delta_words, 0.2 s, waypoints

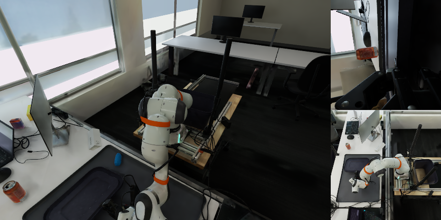R -308 889 434, -87 29 40, 25 96 -16, 20. Camera 951, 0 58 82, 100 0 0

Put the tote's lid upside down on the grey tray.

R right 1 tipaway 0 close 20
